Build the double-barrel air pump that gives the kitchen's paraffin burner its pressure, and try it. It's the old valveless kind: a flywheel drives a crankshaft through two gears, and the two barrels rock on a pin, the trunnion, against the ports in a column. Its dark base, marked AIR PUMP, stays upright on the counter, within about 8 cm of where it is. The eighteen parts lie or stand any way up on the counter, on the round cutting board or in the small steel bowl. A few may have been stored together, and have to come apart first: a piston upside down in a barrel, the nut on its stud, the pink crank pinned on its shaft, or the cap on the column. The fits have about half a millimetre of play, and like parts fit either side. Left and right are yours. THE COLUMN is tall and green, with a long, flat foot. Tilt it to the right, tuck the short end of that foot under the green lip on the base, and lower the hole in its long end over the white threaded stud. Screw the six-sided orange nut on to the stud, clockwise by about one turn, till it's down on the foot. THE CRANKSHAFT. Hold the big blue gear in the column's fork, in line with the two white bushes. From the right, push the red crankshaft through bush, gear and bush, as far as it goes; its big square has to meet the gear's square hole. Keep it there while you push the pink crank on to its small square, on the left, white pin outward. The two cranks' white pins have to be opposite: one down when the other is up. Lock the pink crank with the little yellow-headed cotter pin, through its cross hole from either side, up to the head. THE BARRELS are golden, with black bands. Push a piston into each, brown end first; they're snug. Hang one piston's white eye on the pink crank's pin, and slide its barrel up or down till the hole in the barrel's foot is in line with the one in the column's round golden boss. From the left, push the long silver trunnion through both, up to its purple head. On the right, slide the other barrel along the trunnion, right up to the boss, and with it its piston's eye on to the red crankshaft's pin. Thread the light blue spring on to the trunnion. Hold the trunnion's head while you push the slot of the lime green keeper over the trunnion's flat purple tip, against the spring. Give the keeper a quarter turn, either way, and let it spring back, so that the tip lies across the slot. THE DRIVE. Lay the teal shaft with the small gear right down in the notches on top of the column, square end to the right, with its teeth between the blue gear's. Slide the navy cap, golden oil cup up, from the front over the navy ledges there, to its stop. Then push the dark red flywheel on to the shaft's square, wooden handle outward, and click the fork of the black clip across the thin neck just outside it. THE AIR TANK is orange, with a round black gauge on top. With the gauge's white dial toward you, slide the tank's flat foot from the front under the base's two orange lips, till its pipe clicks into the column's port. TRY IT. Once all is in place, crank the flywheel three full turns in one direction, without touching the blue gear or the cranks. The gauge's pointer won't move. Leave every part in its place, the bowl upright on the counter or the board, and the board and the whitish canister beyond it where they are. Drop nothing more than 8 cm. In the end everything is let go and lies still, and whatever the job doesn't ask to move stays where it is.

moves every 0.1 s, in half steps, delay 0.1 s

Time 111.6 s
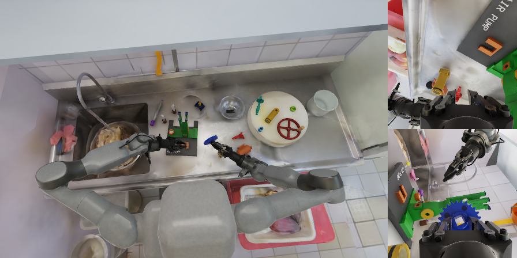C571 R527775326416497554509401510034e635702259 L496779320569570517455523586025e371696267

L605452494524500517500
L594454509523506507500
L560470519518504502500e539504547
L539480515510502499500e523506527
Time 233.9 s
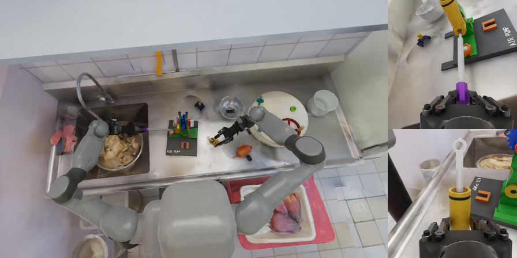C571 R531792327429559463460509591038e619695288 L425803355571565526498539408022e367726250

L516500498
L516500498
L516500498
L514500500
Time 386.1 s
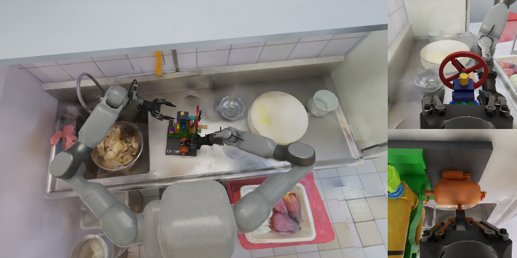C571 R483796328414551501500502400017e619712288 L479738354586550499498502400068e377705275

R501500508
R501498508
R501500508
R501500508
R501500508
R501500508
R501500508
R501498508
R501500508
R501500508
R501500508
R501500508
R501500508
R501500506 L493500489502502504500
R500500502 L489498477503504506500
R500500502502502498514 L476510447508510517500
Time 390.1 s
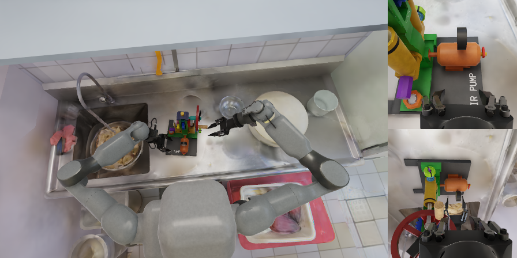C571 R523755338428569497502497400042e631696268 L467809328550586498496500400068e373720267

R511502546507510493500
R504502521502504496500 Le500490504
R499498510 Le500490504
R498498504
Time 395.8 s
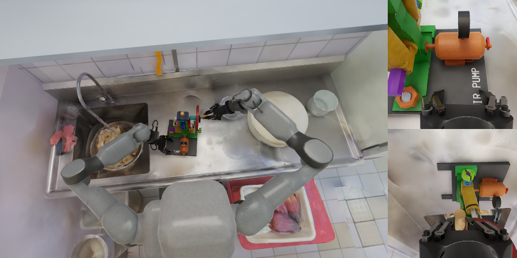C571 R515766356430571502497500400022e622692284 L467818329551586498496500400070e375723268

R498506435 L498510498
R500494436 L498510498
R499478441 L498510498
R498468447e523492458 L498510498
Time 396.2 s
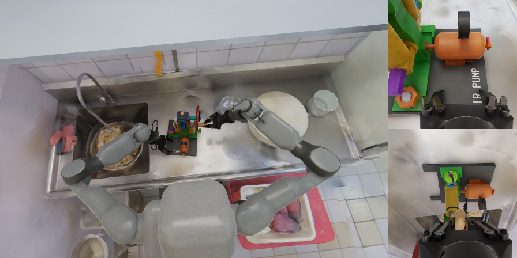C571 R514766344430571502497500400022e627693277 L467818329551586498496500400070e375723268

R499456458 L498510498
R500448464 L498510498
R499440478 L498510498
R497434490 L498510498
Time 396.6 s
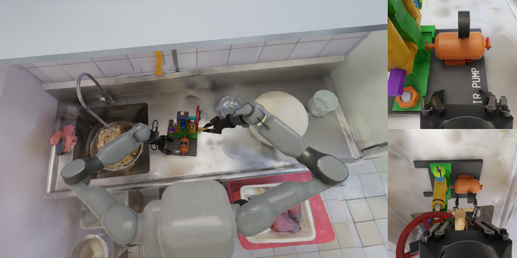C571 R514758338430572502497500400022e629692271 L467818329551586498496500400070e375723268

R497432506 L498510498
R498430516 L498510498
R496454516 L498510498
R497462526 L498510498
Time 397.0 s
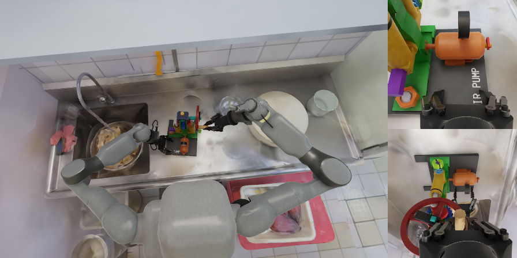C571 R515747338430572502497500400022e629689271 L467818329551586498496500400070e375723268

R497464528 L498510498
R498460534e488472515 L498510498
R497472528e491476507 L498510498
R498480530 L498510498
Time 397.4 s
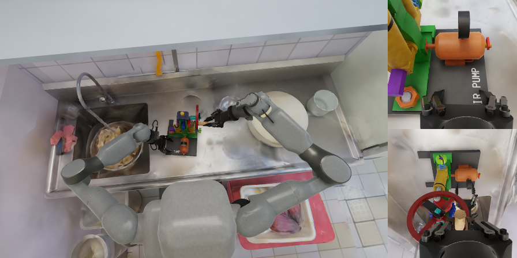C571 R515743340430572500498498400022e628687273 L467818329551586498496500400070e375723268

R498484530 L498510498
R498486532 L498510498
R498488530 L498510498
R500490530 L498510498
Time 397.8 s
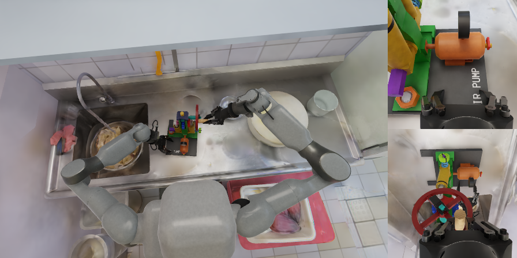C571 R514740343430571500499498400022e626685275 L467818329551586498496500400070e375723268

R500490530 L498510498
R501492528 L498510498
R499494524 L498510498
R499494522 L498510498e502492504
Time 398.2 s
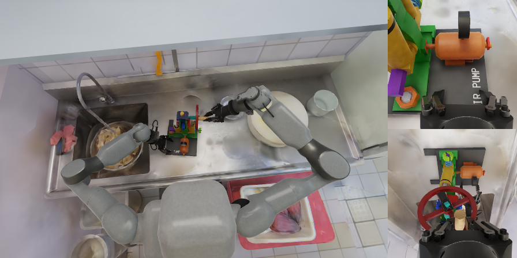C571 R515739346430571501498499400022e626683276 L467818329551586498496500400070e375722268

R498496518e494484503 L498510498e502492504
R499498512e496486502 L496510496
R499500510 L496510496
R497500508 L496510496
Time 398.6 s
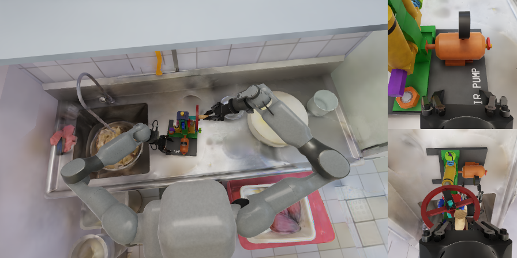C571 R515739347430571501498499400022e625682276 L467818329551586498496500400070e375722269

R497500508 L496510496
R497500508 L496510496
R497500508 L496510496
R497500508 L496510496
R497500508 L496510496
R497500508 L496510496
R497500508 L496510496
R497500508 L496510496
R499500508 L496510496
R497500508 L496510496
R498500532 L496510496
R499500556 L496510496
R500512568 L496510496
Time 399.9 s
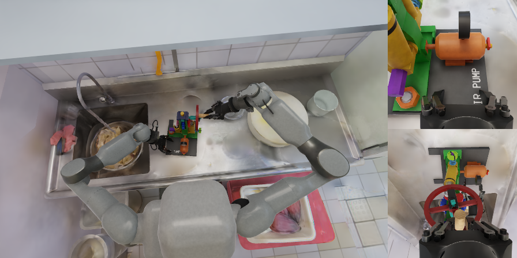C571 R515738352430571502498500400022e623681279 L467818329551586498496500400070e375722269

R500526564 L496510496
R500540554 L496510496
R499550546 L496510496
R500558534 L496510496
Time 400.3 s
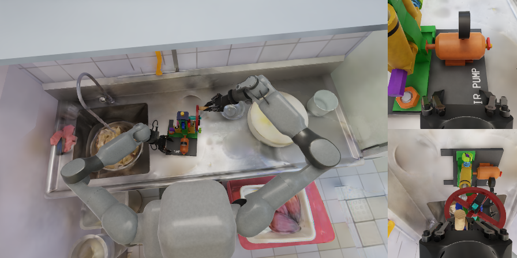C571 R515742362430571502497501400022e619681285 L467818329551586498496500400070e375722269

R499564524 L496510496
R499566508 L496510496
R498568498 L496510496
R498562482 L496510496
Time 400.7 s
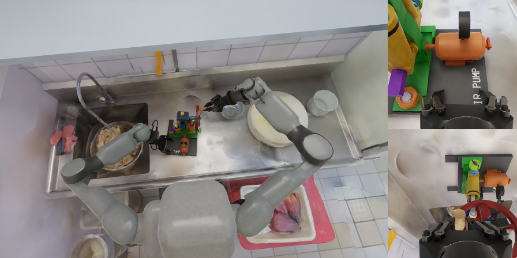C571 R515756366430571502497501400022e617684288 L467818329551586498496500400070e375722269

R497560471 L496510496
R499550458 L496510496
R498542449 L496510496
R499528443 L496510496
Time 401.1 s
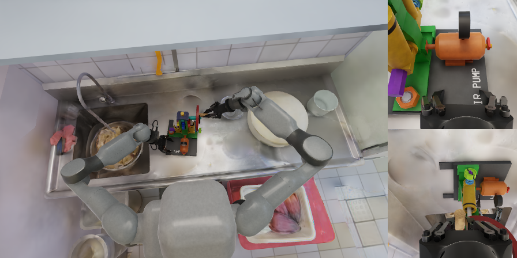C571 R515765359430571502497500400022e620687286 L467818329551586498496500400070e375722269

R499518439 L496510496
R499502437e527498459 L496510496
R499492437e527496457 L496510496
R499476441 L496510496
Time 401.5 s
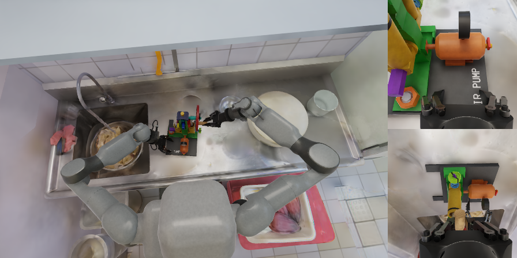C571 R514767347430571502497500400022e625688279 L467818329551586498496500400070e375722269

R500466448 L496510496
R499454460 L496510496
R500446468 L496510496
R498438480 L496510496
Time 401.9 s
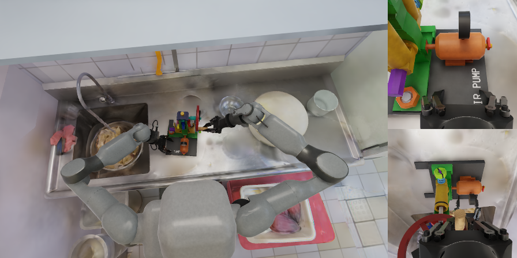C571 R514760339430572502497500400022e628688273 L467818329551586498496500400070e375722269

R499434492 L496510496
R499434508 L496510496
R498432520 L496510496
R498436536 L496510496
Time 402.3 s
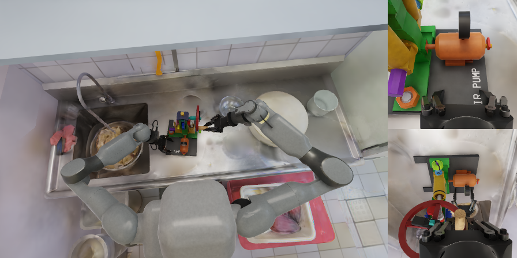C571 R515748337430572501497499400022e629686271 L467818329551586498496500400070e375722269

R498442548 L496510496
R499454558 L496510496
R500462568 L496510496
R499478578506504501490 L496510496
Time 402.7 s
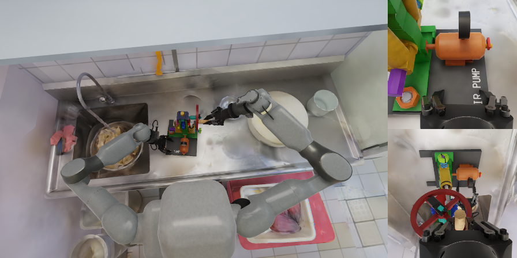C571 R515740343430571499499498400022e626682275 L467818329551586498496500400070e375722269

R500494583504504500490e467470540 L496510496
R500514568e465476542 L496510496
R501528563 L496510496
R500542552 L496510496
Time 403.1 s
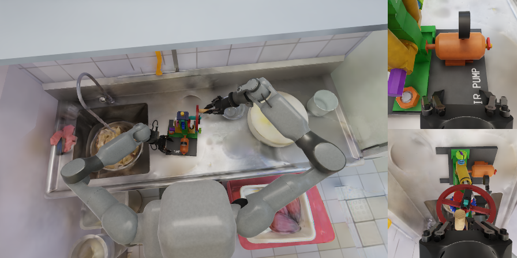C571 R515739357429571502497500400022e620678282 L467818329551586498496500400070e375722269

R501552546 L496510496
R500560532 L496510496
R499564522 L496510496
R499566506 L496510496
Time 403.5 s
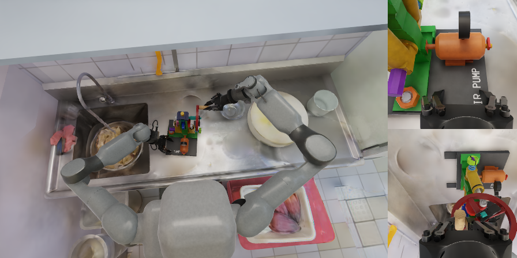C571 R515750366429571502497501400022e616680288 L467818329551586498496500400070e375722269

R498568496 L496510496
R498564480 L496510496
R498558468 L496510496
R499546458 L496510496
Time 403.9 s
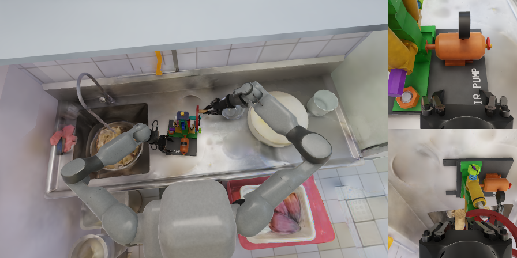C571 R515762363430571502497500400022e617683288 L467818329551586498496500400070e375722269

R498540449 L496510496
R499526441 L496510496
R499516437 L496510496
R499500437 L496510496
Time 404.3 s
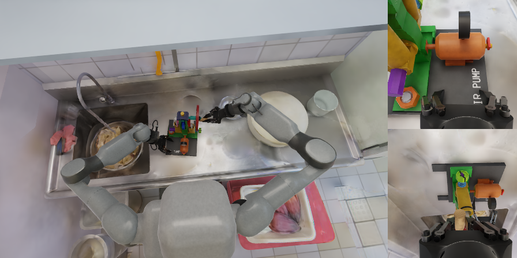C571 R514767352430571502497500400022e622686282 L467818329551586498496500400070e375722269

R499488439 L496510496
R500474446 L496510496
R500464450 L496510496
R501454460 L496510496e502492504
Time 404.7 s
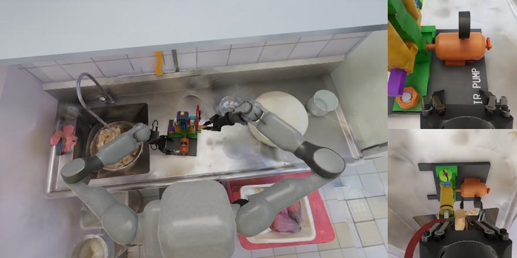C571 R514764342430571502497500400022e626687276 L467818329551586498496500400070e375722269

R500444470 L496510496e502492504
R500438484 L496510496
R498438496 L496510496
R498456502 L496510496
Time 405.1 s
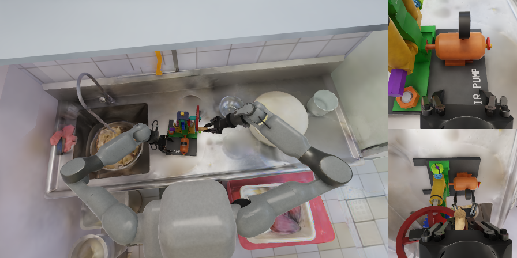C571 R514754337430572502497499400022e629686270 L467818329551586498496500400070e375721269

R499464510 L496510496
R498464514 L496510496
R498462518e493478505 L496510496
R498468518e494478503 L496510496
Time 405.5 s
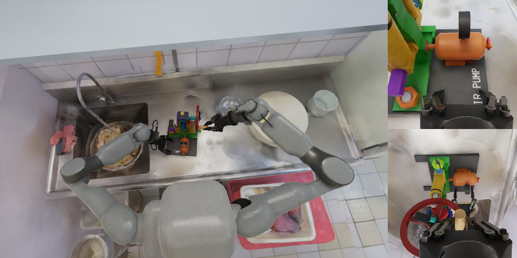C571 R515749337430572501497499400022e629685270 L467818329551586498496500400070e375721269

R498476514 L496510496
R498480514 L496510496
R498482516 L496510496
R498482516 L496510496
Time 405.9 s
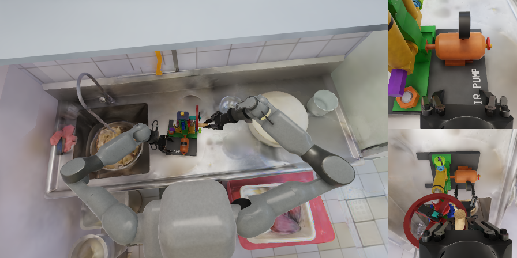C571 R514745339430572501498499400022e628682271 L467818329551586498496500400070e375721269

R498482518 L496510496
R498482518 L496510496
R500482520 L496510496
R500482520 L496510496
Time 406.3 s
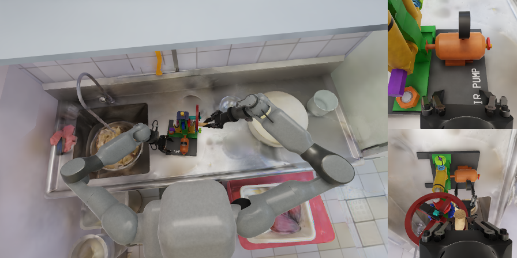C571 R514744339430572500498498400022e627681272 L467818329551586498496500400070e375721269

R498484518 L496510496
R498488516 L496510496
R498490514 L496510496
R498490514 L496510496
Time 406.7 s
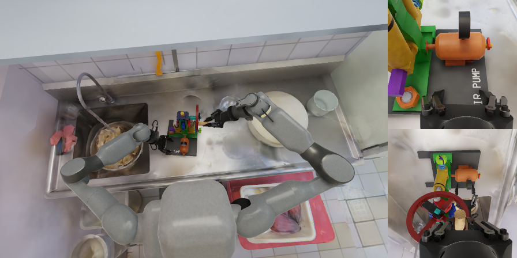C571 R514743340430572500498498400021e627681272 L467818329551586498496500400070e375720269

R498490514 L496510496
R498490514 L496510496
R498490514 L496510496
R498490514 L496510496
R498490514 L496510496
R498490514 L496510496
R498490514 L496510496
R498490514 L496510496
R498490514 L496510496
R499494510 L496496496
R500498504 L496482496
R500496504504502502522 L486454496497496492500
R499496506504502500522 L478432499496490481500
R501496508502502500519 L451426502496480469500
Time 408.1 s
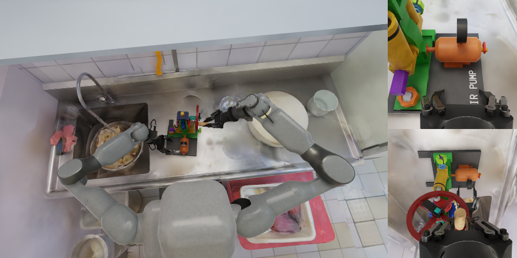C571 R514744340430571501498499400029e628682271 L466812328554584498498498400069e373719266

R503496508500502500506 L442422499495476457500
R503496508 L426428499497472453500e455500390
R503496510 L425428501503472454500e464500393
R501496506 L424428499507472457500
